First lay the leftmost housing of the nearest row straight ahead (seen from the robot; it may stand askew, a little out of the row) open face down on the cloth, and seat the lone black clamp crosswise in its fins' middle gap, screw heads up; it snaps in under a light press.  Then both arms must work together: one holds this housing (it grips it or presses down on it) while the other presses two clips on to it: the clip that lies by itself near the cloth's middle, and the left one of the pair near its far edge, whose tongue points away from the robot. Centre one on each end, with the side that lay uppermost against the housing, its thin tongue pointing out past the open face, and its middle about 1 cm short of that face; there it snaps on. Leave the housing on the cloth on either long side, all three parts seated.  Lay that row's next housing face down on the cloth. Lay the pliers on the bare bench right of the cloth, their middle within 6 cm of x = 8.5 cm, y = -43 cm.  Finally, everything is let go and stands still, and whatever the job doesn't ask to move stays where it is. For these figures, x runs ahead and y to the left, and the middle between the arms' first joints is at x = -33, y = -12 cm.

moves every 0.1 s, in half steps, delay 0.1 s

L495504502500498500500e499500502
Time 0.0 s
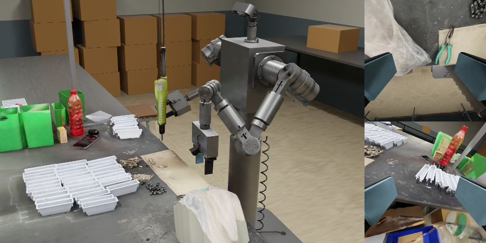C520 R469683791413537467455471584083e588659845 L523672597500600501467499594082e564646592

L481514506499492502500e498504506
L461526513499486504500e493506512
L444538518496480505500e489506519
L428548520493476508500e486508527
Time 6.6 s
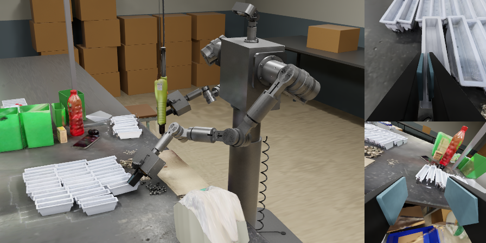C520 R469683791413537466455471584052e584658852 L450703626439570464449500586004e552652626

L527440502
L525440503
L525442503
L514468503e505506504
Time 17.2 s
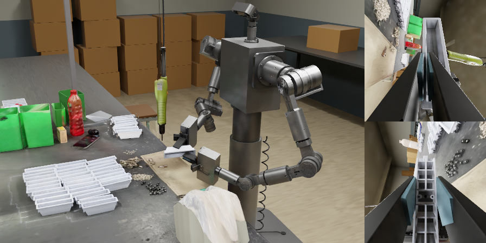C520 R496680657453526416498595530024e527667781 L505684653418482554501405469003e622673602

R500500500500500500504
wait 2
L500500500500500500514
L500500500500500500512
hold
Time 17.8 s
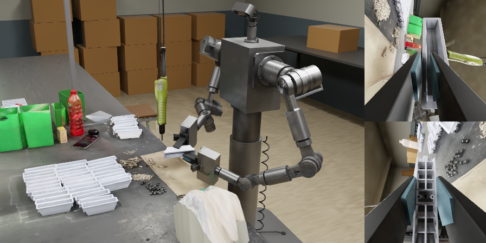C520 R496680657453526416498595530024e527667781 L505684653418482554501405469013e622673602

hold
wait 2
L504502489
L508506477
L509508476
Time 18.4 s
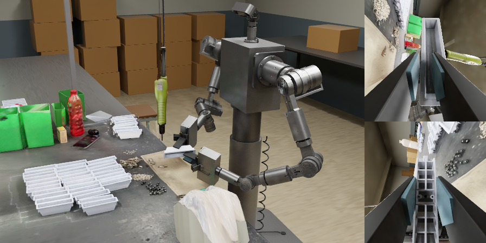C520 R496680657453526416498595530024e527667781 L505683652418482554501405469016e623672601

L509508476
L507488469
L508470462
L508462462
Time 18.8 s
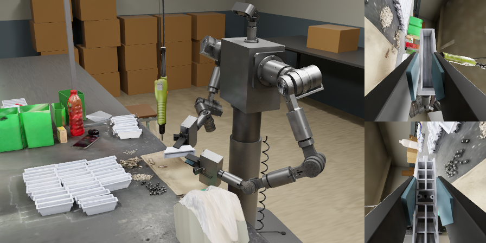C520 R496680657453526416498595530024e527667781 L507683646418482554501405469016e624670596

L507462464
L507462464
L505462463
L503480480
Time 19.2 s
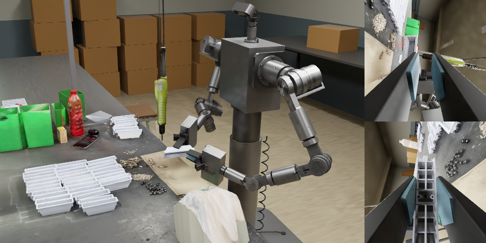C520 R496680657453526416498595530024e527667781 L509674637418482554501405469016e627665590

L501496496
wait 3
Re501500498
R501502496503498503500e495496496
R506502489508494507500e488492491
